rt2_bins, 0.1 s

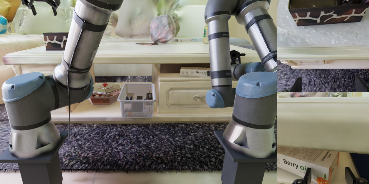R 475 -396 26, 95 17 -25, 18 -98 0, 59. L 368 418 321, 48 3 -88, 1 -100 -3, 88. Camera -554 2 277, 94 1 -33, 1 -100 -1

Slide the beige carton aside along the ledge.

0 124 126 129 131 129 130 189 128 128 128 128 128 128 0
